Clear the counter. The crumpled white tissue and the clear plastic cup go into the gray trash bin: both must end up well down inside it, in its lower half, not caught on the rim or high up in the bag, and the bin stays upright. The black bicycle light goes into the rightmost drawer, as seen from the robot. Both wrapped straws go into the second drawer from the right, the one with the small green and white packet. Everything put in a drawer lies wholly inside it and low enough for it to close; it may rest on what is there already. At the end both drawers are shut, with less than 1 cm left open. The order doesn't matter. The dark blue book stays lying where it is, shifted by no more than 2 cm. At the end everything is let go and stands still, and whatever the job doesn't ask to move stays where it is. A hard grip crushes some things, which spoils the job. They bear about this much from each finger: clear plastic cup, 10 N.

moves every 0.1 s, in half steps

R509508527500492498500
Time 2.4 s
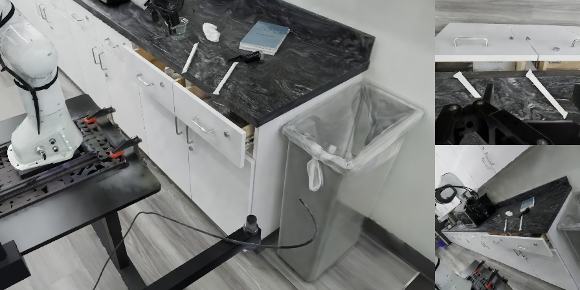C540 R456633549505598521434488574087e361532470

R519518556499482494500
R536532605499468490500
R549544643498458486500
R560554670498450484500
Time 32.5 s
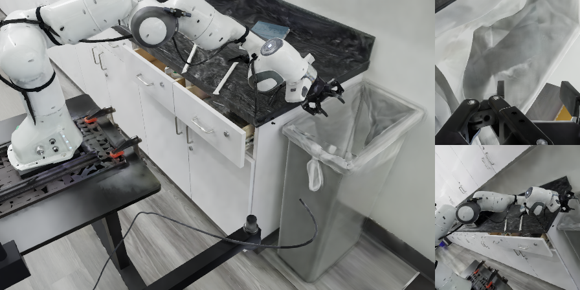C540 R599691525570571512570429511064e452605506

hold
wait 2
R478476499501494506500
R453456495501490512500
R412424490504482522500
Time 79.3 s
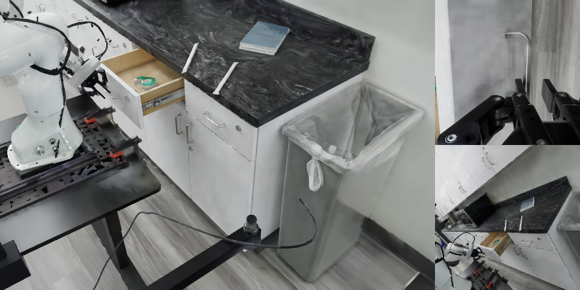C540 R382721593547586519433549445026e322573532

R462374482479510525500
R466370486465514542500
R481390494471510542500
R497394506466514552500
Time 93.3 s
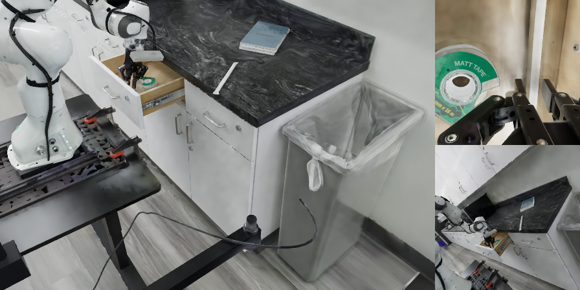C540 R405723607479596482426472439026e389568550

R507468505
R513438511
R522388520
R529346523
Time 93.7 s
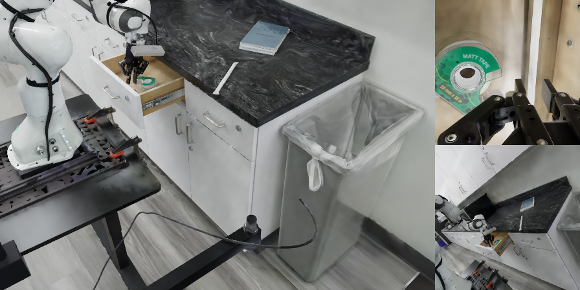C540 R406715609478596483426472439026e389564547

R526318519
R521306512
R528308495497502494500
R534318482495506491500
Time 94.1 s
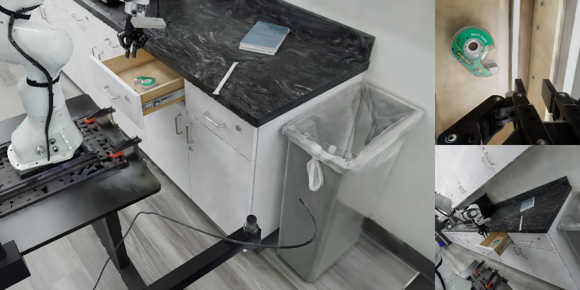C540 R408686613475596485425471440026e386551536

R578360457494520485500
R617400436494534479500
R654450418493546475518
R673486410493554475518
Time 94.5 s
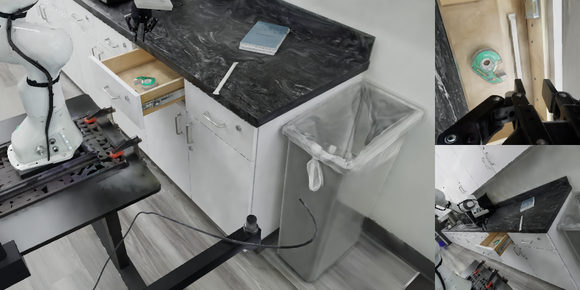C540 R423669606479597488414476455033e386543525

R681506409495556474517
R683512415497558472505
R684510418499558472500
R682506421499558474500e546502483
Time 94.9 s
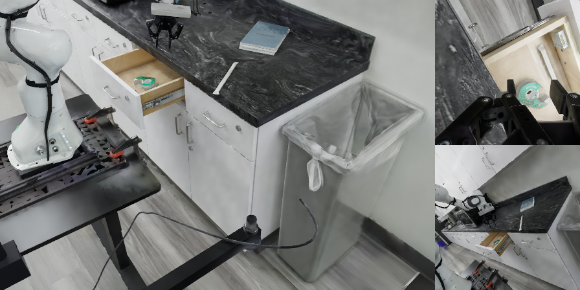C540 R448670593485599493403484484044e391542521

R682504423501558474500e549506486
R684504422501560476500
R685510424501558478500
R687520426500554480500
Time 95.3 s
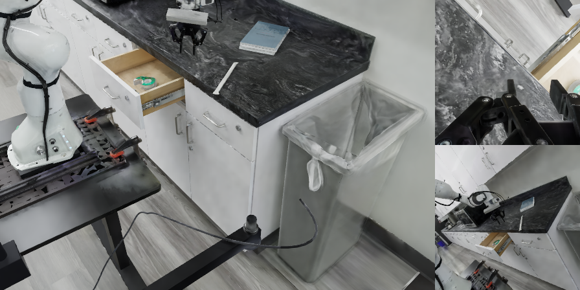C540 R473669580493600499401493514044e397542518

R680540437500544482500
R677558447498534486500
R649568467499522490500
R627570481497512494500
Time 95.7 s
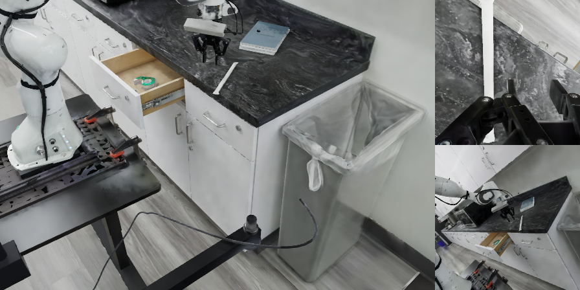C540 R493674569498600501405498533044e405546520

R596560495497504494500
R575548505
R552534512
R538522516
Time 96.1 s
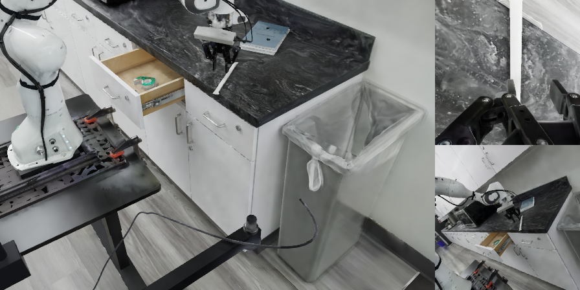C540 R501679567499600499406499535044e410551524

R530516515502494498500
R528514513
R527514511
R525514509
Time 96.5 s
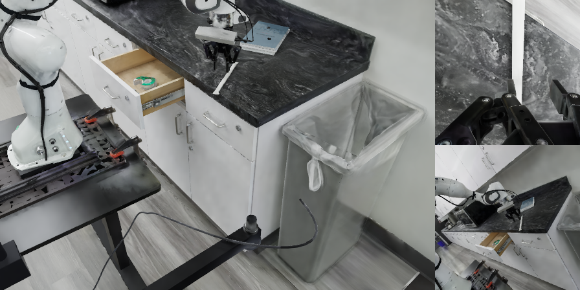C540 R502679568499600500406499534044e411552524

R523514507
R519514506
R511510505
R504504504
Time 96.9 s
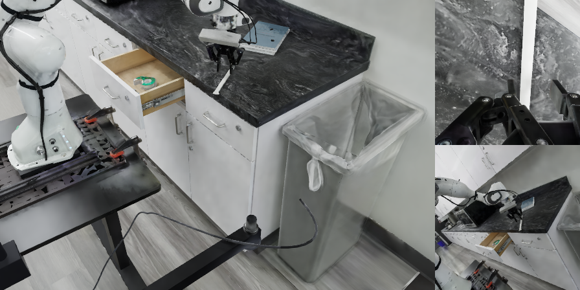C540 R505681569500600500405500533044e413554525

hold
R496494500
R496494498
R496494498
R496494498
R496494496
R496494496
R496494496
R496494496
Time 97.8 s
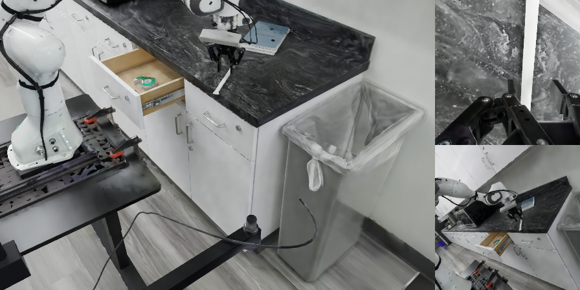C540 R505681569500600500405500532044e413554526

R496496496
R494498497
R494500497
R493500495
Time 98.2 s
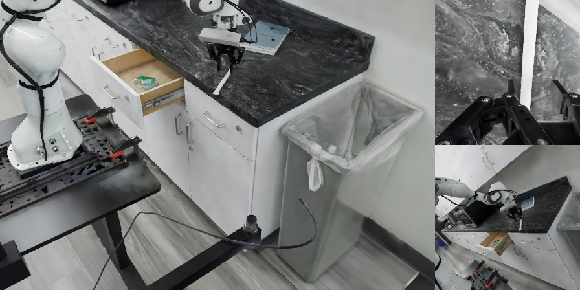C540 R505681569500600500405500532044e413554525

R496500496
R496500498
hold
hold
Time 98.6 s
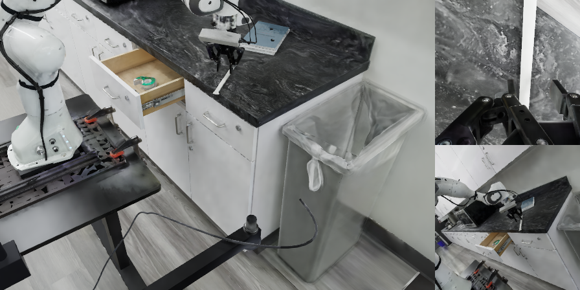C540 R504681569500600500405500533044e413554525

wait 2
R502506500
R502510500
R504516500
R506520499
R508524501
R510526503
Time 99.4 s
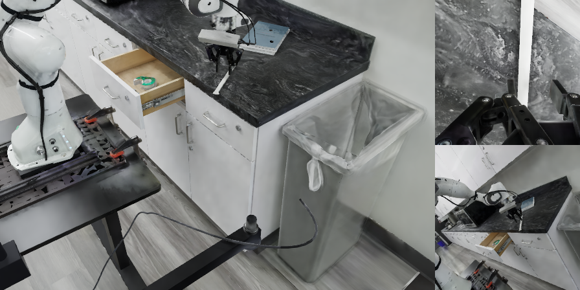C540 R503682568499600500406499533044e413554525

R512530503
R513532505
R515534504
R513534507
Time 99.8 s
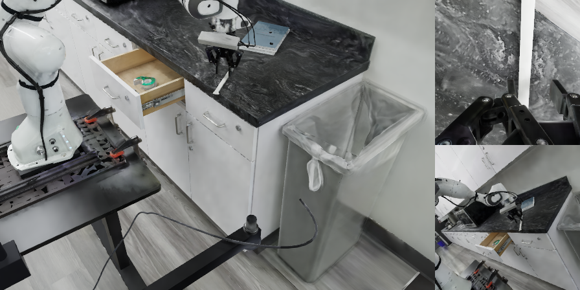C540 R503684568499600500406499533044e413554526

R513534507
R513534507
R513534509
R513534509
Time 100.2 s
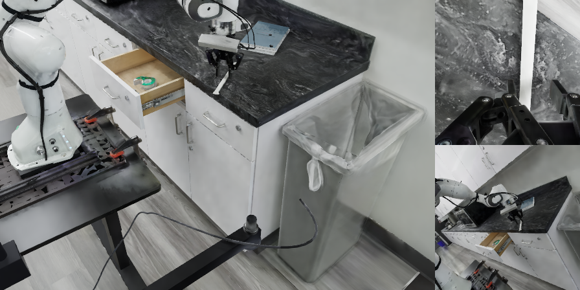C540 R503686568499600499406499533044e414555527

R513534509
R513534509
R513530509
R513526509
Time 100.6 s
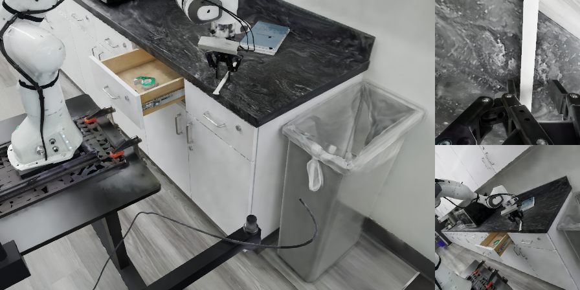C540 R503688568499600499406500533044e414556527

R513522509
R515520508
R513518507
R513518507
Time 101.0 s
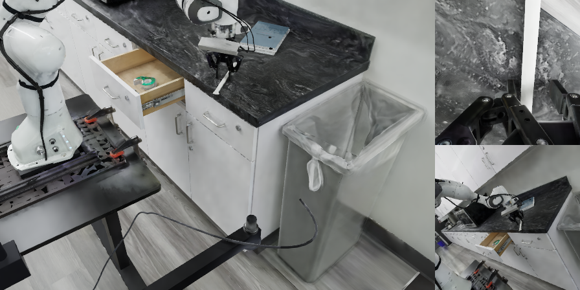C540 R504688568500600500405500533044e414557527

R500500500
R500500500
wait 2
R500496500
R500492500
R500492500500500500460
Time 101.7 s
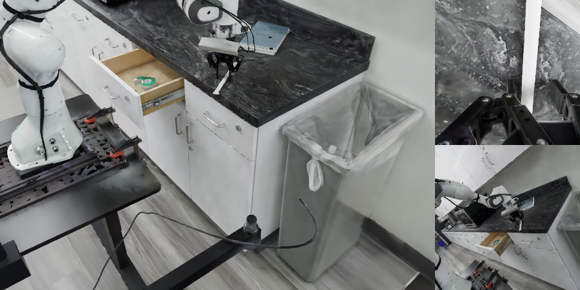C540 R504688568500600500405500533043e415557527

R500492500500500500460
R500492500500500500460
R496490496500500500473
R496484496498500500487
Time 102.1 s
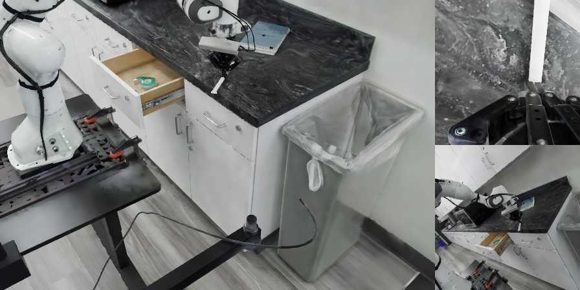C540 R504688569500600501405500533004e414556527

R496484496
R496484496
R496484496
R487456495
R481428496
R444400506496490502496
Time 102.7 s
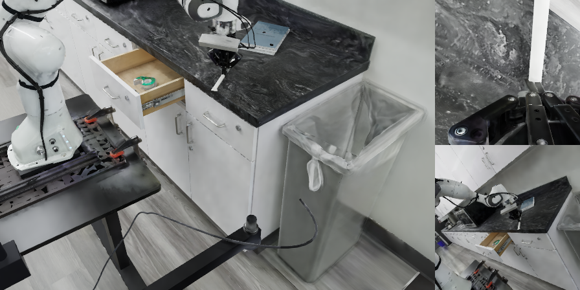C540 R504684570500600501405500532004e413554526

R409384516494480505496
R367408531491468509497
R338438543489460511497
R326468548487454512497
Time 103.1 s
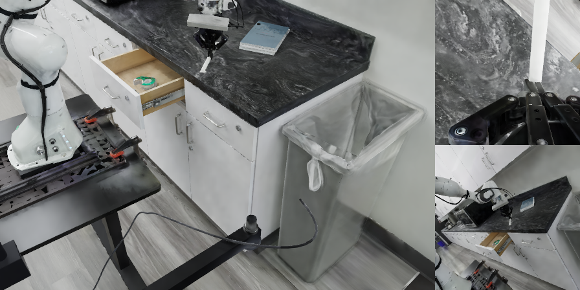C540 R488671578496600500402496517004e404546522

R325488550487450512496
R331494552489448511496
R339494549489446511497
R342490548491446511496
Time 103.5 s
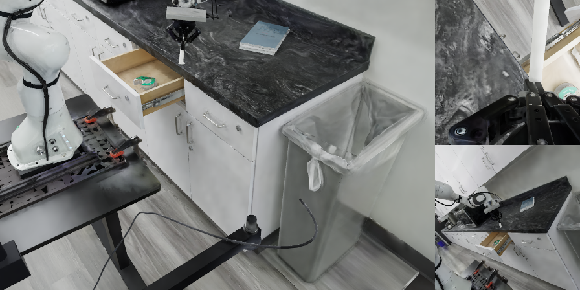C540 R462671590489599495401489492004e396543522

R346486548491446511497
R346484548493448511496
R348484548493448513497
R351486549493448513497
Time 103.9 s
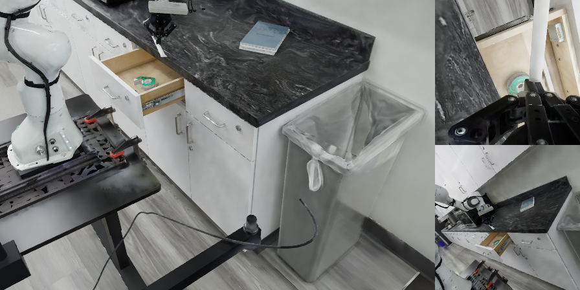C540 R437670601484598490407481467004e391542523

R351486551495448513497
R361506554496450515497
R370524557498454514497e494522537
R405566545497464512497e508536553
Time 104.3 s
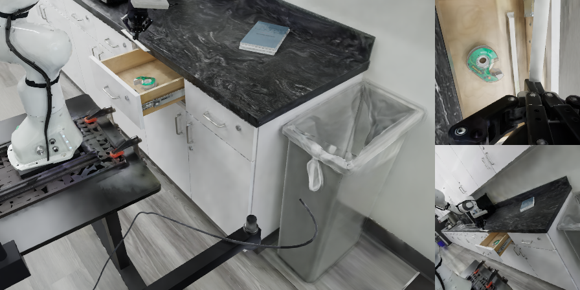C540 R414671609481597485420476445004e387543526

R438606535497476510497
R478636521497486506497
R504650514498494504497
R507644509
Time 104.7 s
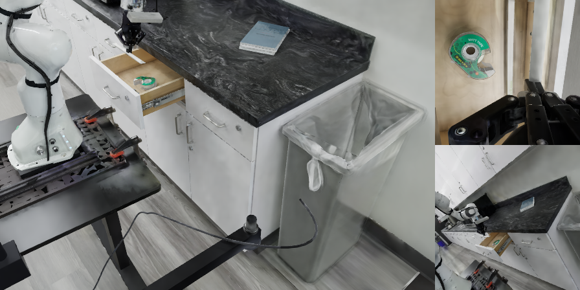C540 R408688611480596482425473439004e388550534

R503630508
R494608505
R488590503
R484580502
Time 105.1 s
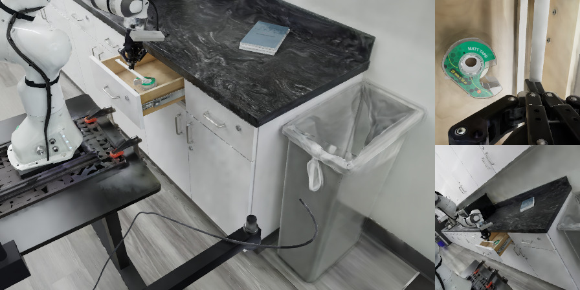C540 R407705609480596481426473439004e391558542

R484574502
R484572500
R486570498
R488560499
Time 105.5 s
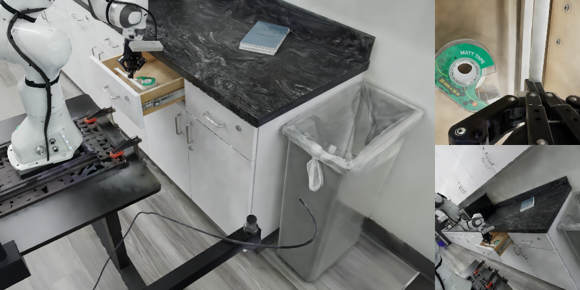C540 R405714608480596481426473439004e391562546

R490550501
R493532505
R495518507
R497510508
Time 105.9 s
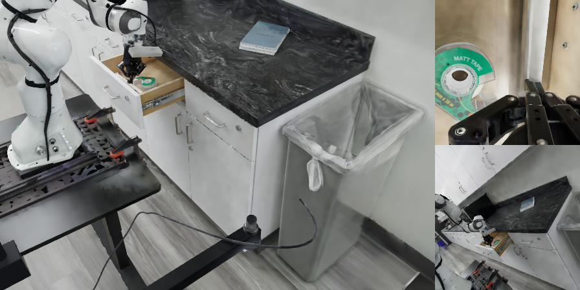C540 R404719607480596481426473439004e392565548

R497506510
R497506508
R497508508
R497508506
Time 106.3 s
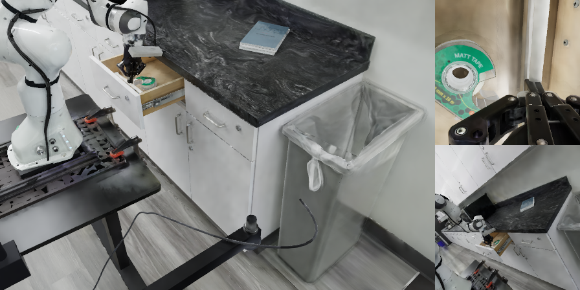C540 R404719608479596482426473439004e392565548

R498508504
R500506502
hold
hold
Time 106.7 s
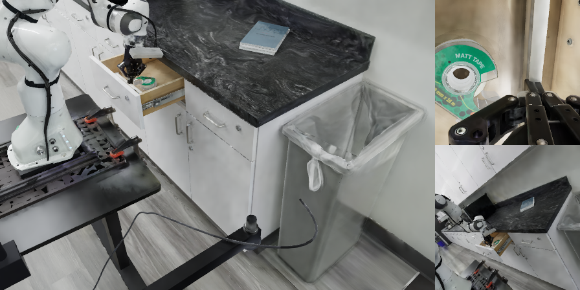C540 R404720608478596482426472439004e393566548

hold
hold
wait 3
R500498498500500500523
R500498498500500500523
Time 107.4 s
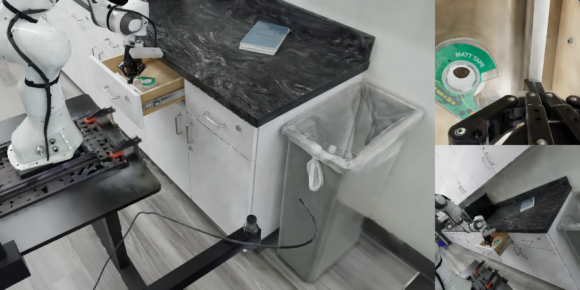C540 R404720608478596482426472439009e393566548

R500498498500500500522
R500496498500500500511
R506468503
R513438509
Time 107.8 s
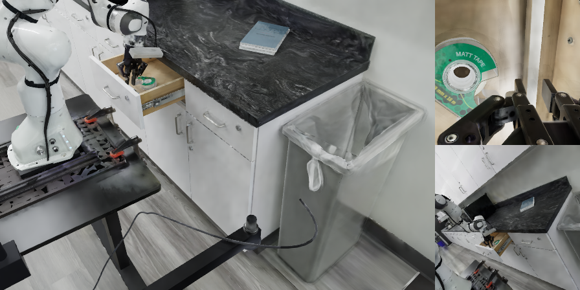C540 R404719609479596483426472439026e393565547

R522388516
R528346515
R518316500496502498500
R506302483496504496500
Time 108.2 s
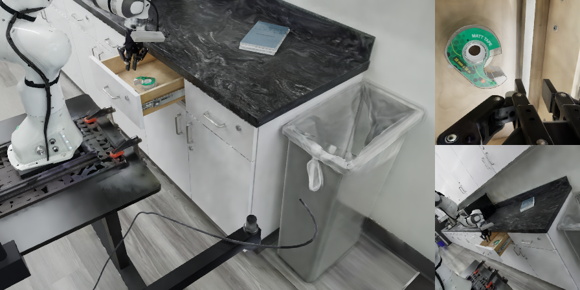C540 R406701614477596484426472439026e391557541

R475340455494528487500
R447384428491554477500
R427440406489572471481
R418478399490580467481
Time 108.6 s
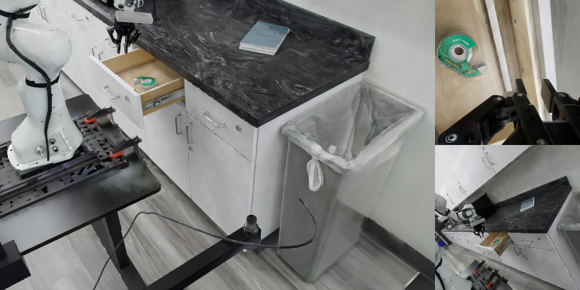C540 R399683609480597488411476460018e385545529

R420498400494584466483
R427502404496586468500
R431498407501586470500
R435494411503586470500
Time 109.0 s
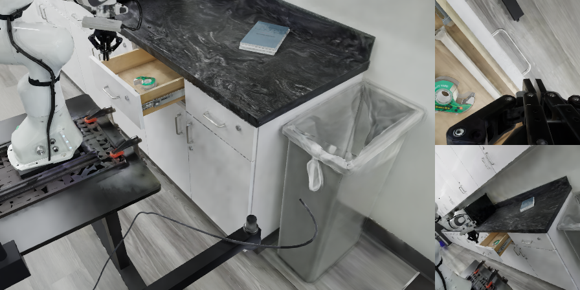C540 R386686598488599493401488504007e377539521

R436512413505586471500
R434532415507586475500
R452580433508564481500
R472622451506542485500
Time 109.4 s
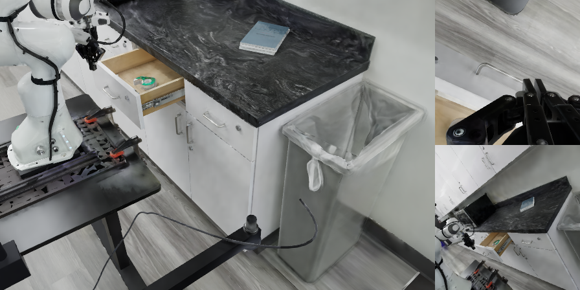C540 R376692588497600499409497542007e371538518

R495654472503522490500
R505678489499512494500
R504676500499508494500
R503662508501504494500
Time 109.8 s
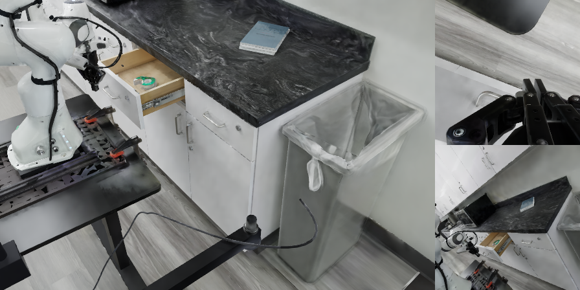C540 R376713584501600501412501547007e370549534

R513620523503502494500
R520582534504502496500
R527542539504502496500
R531514541
